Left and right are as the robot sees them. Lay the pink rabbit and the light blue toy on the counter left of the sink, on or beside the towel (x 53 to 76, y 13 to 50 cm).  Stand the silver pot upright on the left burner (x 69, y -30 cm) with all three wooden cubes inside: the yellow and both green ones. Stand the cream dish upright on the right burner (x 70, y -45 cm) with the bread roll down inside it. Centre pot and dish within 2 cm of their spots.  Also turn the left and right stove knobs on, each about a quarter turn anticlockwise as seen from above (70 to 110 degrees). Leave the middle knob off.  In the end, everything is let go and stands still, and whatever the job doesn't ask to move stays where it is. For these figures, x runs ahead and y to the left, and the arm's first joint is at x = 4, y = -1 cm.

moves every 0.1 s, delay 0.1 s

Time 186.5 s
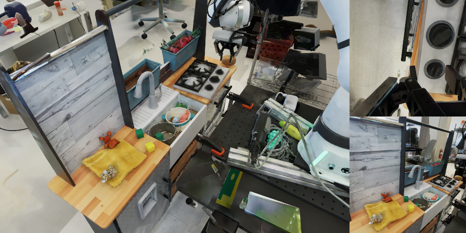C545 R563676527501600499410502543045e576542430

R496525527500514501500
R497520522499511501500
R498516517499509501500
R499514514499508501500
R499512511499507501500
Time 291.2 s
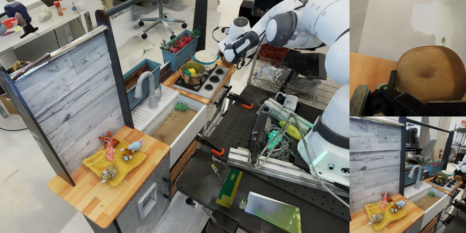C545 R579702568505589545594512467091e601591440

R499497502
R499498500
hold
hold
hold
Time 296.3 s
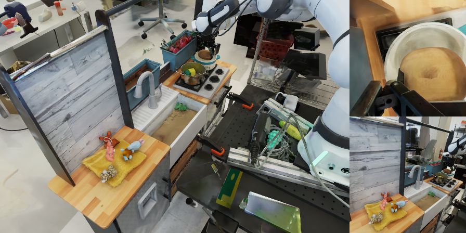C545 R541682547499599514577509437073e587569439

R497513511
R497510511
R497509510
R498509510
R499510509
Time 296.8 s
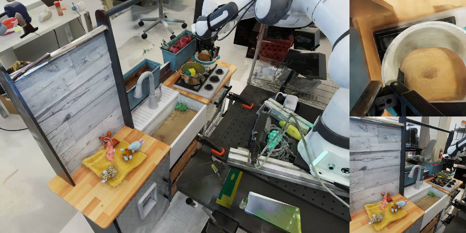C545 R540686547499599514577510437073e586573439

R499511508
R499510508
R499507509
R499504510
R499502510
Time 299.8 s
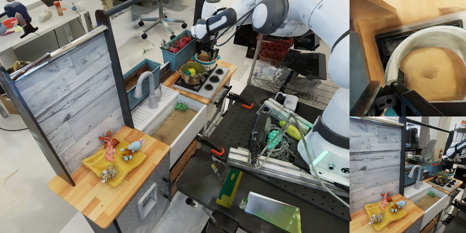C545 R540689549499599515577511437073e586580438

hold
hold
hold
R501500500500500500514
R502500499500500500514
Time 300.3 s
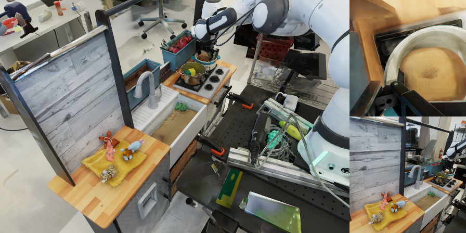C545 R540689549498599515577511437076e586579438

R503500497500500500514
R504499495500500500507
R503491494
R503484493
R502468492
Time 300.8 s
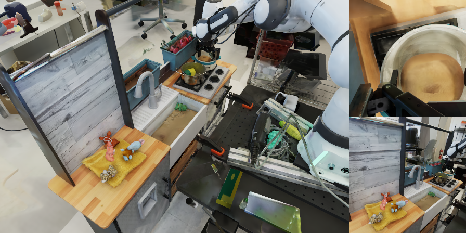C545 R541687547498599514577510438087e587572439

R502455491
R505447485
R508443479500502500500
R517448464496503499500
R524453453493503499500
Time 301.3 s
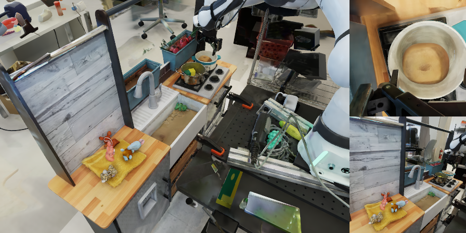C545 R542670544498599513578510439087e590555439

R526464450492503499500
R524472453493503499500
R520479461494503499500
R515484469496502499500
R511487477497502499500
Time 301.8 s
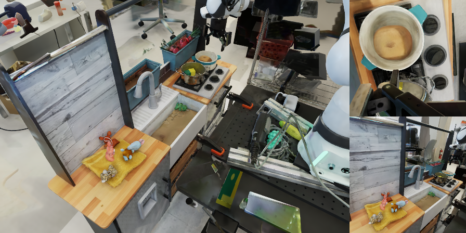C545 R551659528500600503578502437087e596534434

R511486479497502499500
R512483479496502500500
R509486486497502500500
R505489494
R501493500
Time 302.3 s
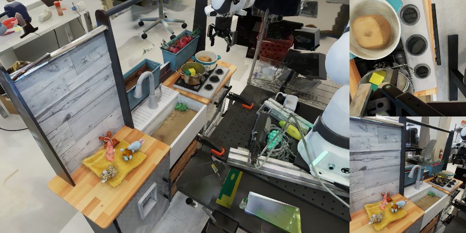C545 R555656521501600499577499436087e598528431

R499496504
R498498506
R498498507
R498498507
R498498507
R498498507
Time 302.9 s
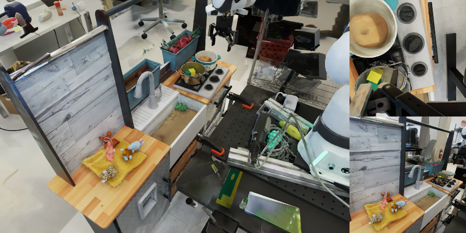C545 R555655520501600499577499436087e599527430

R499499506
R499501504
R499502502
R499503501
R499503501
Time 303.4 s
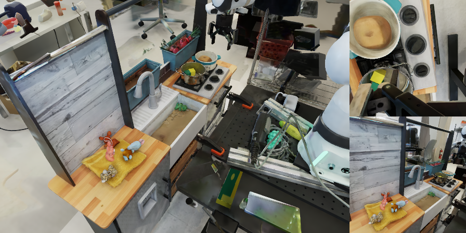C545 R555654522500600499576499436087e599527430

R499503501
R499503501
R499503501
R499502501
hold
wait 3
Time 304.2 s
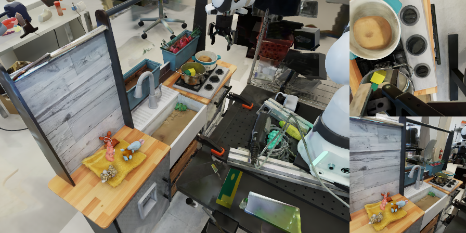C545 R554655522500600499576499435087e599527431

hold
hold
hold
hold
hold
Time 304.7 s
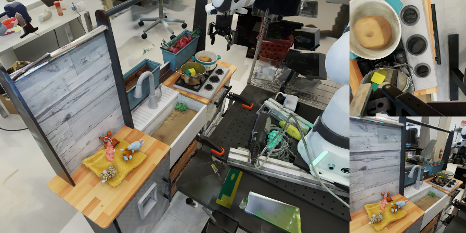C545 R554655522500600499576500435087e599527431

hold
hold
hold
hold
hold
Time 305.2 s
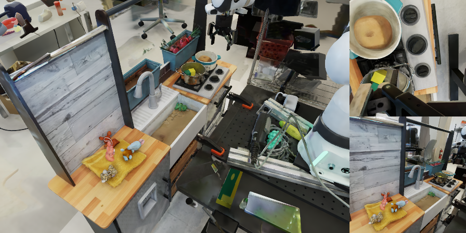C545 R554655522500600499576499436087e599527431

done
